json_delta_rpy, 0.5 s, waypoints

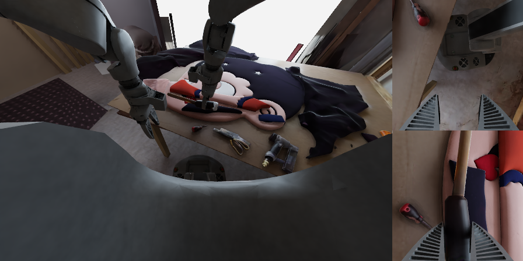R 277 -26 131, 25 3 -97, 91 -35 22, 45. L 100 228 124, 0 0 -100, -100 9 0, 73. Base. Head 0 54. Camera -227 27 557, 60 0 -80, 0 -100 0

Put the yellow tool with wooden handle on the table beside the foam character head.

{"right": {"position": {"x": -7.0, "y": 168.8, "z": -15.5}, "rotation": {"roll": 0.4, "pitch": -0.4, "yaw": 7.7}, "grip": 0.00}, "left": {"position": {"x": -0.2, "y": -0.1, "z": 0.0}, "rotation": {"roll": 0.0, "pitch": 0.1, "yaw": 0.0}, "grip": 0.62}, "base": {"forward": 0.1, "left": -0.2, "turn_left": 0.0}, "head": {"pan": 0.1, "tilt": 0.0}}
